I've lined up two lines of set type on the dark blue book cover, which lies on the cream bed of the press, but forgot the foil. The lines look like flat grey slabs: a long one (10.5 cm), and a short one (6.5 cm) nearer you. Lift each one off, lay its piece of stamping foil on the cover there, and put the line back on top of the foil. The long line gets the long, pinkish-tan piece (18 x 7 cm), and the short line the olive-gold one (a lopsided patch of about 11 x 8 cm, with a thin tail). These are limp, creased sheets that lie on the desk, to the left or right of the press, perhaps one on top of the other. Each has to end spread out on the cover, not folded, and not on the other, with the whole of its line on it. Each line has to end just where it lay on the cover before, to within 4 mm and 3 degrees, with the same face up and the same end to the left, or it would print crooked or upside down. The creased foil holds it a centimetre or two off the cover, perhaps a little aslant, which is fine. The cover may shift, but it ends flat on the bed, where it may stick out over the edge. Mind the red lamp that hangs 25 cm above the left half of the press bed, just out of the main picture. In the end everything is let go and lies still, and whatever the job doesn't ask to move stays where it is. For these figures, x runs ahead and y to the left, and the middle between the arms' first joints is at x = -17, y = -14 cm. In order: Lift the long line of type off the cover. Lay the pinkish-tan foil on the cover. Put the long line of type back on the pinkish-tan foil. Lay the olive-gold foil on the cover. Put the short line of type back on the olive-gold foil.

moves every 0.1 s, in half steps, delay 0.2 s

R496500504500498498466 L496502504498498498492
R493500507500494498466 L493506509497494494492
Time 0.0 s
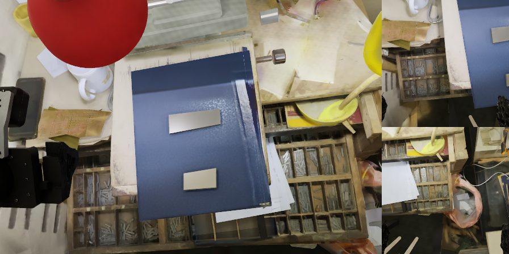C567 R569602273501589546600501496094 L432599281501587549600502494094

R482502518500486498481 L484514522493486495495
R471502527500478498500 L475520531492480497500
R456502543502468498500 L460528546490468497500
R445498552504460498500 L448530558492458499500
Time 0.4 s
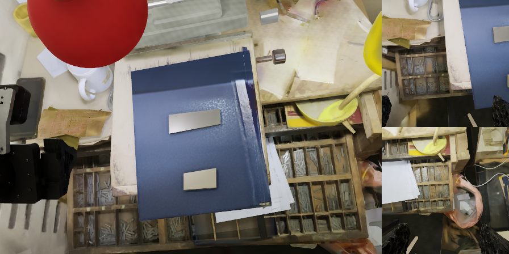C567 R567602273500589545600501499060 L431601282501589546600500496086

R456490543508468499500 L455516547498464500500
R450488545510466501500 L451514549500462502500
R443488548510462501500 L447516552498458502500
R444488546508464503500 L451514547498462502500
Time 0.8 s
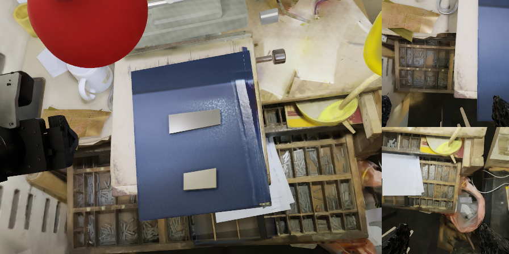C567 R561605279494590542599500514060 L426609289498593538599498510086

R437494551508460503500 L449526551496458500500
R433496549509458505500 L447532550496454500500
R438492543509462505500 L452520543500460502500
R432494545511460505500 L449530547498456502500
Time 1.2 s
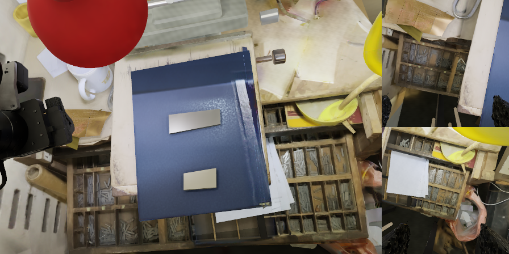C567 R553606284487590541595500530060 L421614295492594532596499527086

R428496547511458505500 L447534548498454502500
R436494541511462505500 L452528543500458502500
R438496541509464507500 L450536543500456500500
R439496536509466507500 L448540545500454500500
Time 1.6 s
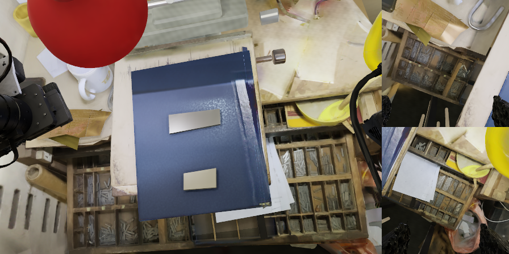C567 R544607290479590539588500547060 L416621302488596526590499544086

R445494532509470507500 L454532541500460502500
R437498533509468507500 L452542543498456502500
R433502535509466507500 L450548541498454500500
R439500532509468507500 L454538537500458502500
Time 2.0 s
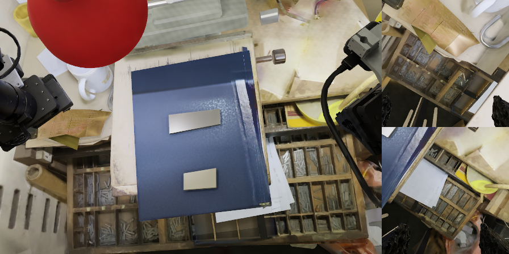C567 R537609295473589537581500559060 L411629308486597520580499559086

R429506535509464509500 L451548535500456502500
R421508538509460511500 L451552535500454502500
R425504536509462511500 L455542535500458502500
R419510534509460511500 L453552533500456502500
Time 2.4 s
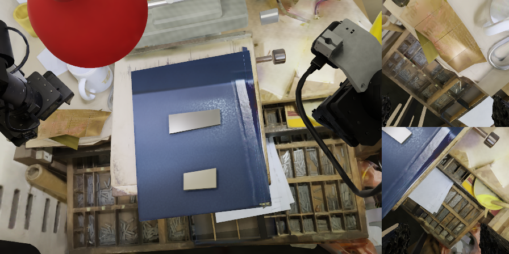C567 R529611299467588534571500570060 L406638313484598515568500573086

R417512533509458511500 L453558531498454502500
R420508528509460511500 L458552526500458502500
R416514529507460513500 L459558528498458502500
R414520527508458515500 L458560524498458502500
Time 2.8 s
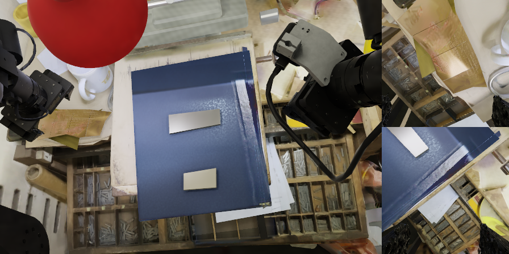C567 R519615303459587529558500582060 L402647318483598511553500585086

R418518524508460515500 L460552524500460504500
R414524521508460515500 L464548518498464504500
R411526519508458517500 L469542513498466504500
R415522519508460517500 L471534513500472504500
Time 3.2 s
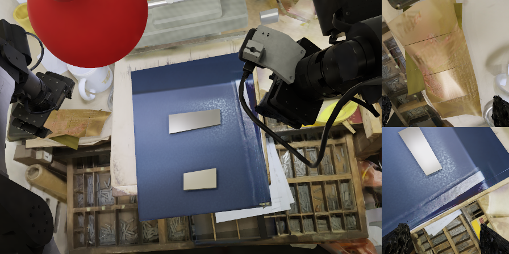C567 R508620307452585522543501590060 L398657322483598507538500592086

R413528517506460518500 L475528507498476504500
R413534513504458520500 L476524504498480504500
R416532509504460518500 L476518502496484504500
R416538505504460520500 L480514500496488504500
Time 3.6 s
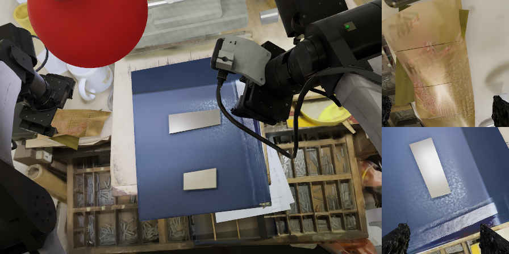C567 R498626310445582515527501596060 L397662324483598506528499596086

R422536502502464520500 L480508498496490504500
R430532499502466520500 L481506494496492504500
R442522500502472518500 L481506494496494504500
R451518497502476516500 L481506494494494505500
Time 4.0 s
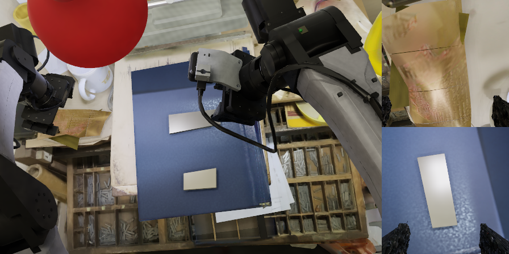C567 R489633311440580507512501599060 L397663325483598506525498597086

R457512496501480514500 L485506495496496504500
R459512496499482514500 L491506495
R461514496499482514500 L497504492
R465514493497484512500 L501502494
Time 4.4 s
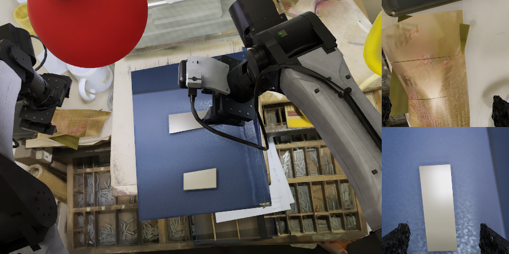C567 R483638311437577501502500600060 L394664326481598506523499597086

R469510493497486512500 L502502496
R469508493497486512500 L504504496
R469508493497486512500 L504502496
R469510493497488510500 L504504496
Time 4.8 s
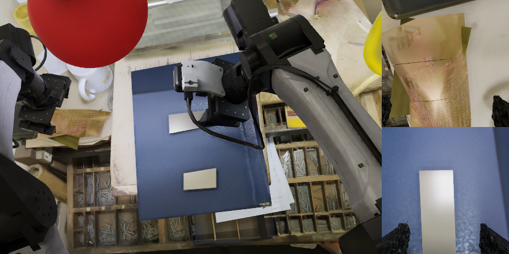C567 R480640312435576498497500600060 L394664325480598505522499597086

R473508493497490510500 L504504496
R477504492497492508500 L504502496
R481502492497492508500
R483504492495492509500
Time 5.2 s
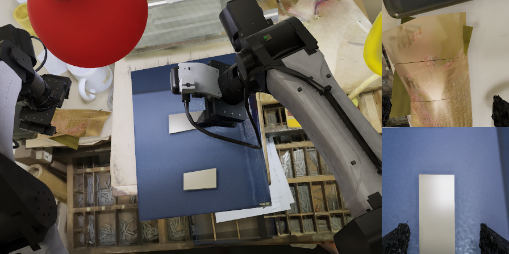C567 R478641312434575497494499600060 L394664325480598505522500597086

R483502492495492509500
R483502492495494509500
R485504491495494507500
R491502491496496504500
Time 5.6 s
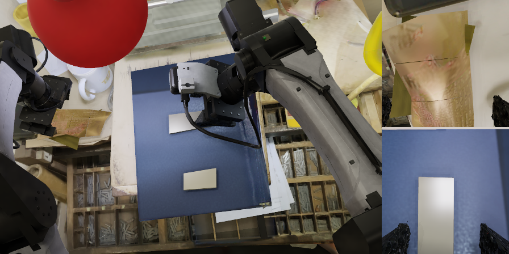C567 R477641312433574496493499600060 L394664325481598504522500597086

R495500494
hold
hold
hold
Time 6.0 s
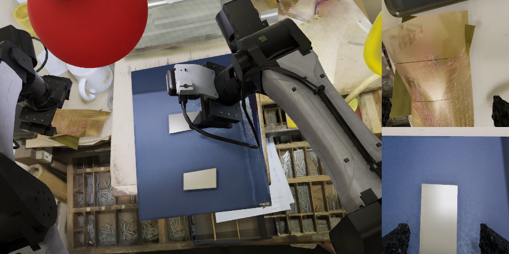C567 R476642311431572494491500600060 L394665325481598504522500597086

hold
L498502498
L497504494
L493512493
L490514497
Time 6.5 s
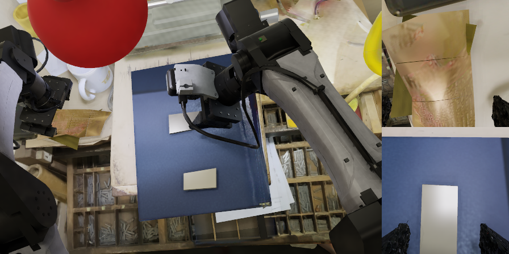C567 R476642311431572494491500600060 L394665324481598504522501597086

R502502500 L488506503506500501500
R502504498 L487498509508500503500
R502508496 L489490513508500503500
R501516490 L491488511508500503500
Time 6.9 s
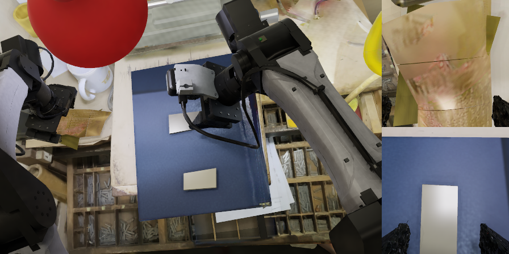C567 R476642311431572494491500600060 L394670322482598501522503598086

R501522490 L491488509506500501500
R499520492502500500500 L493492507506500501500
R496508498506498501500 L493498507506500501500
R494504501508498503500 L493506507506502501500
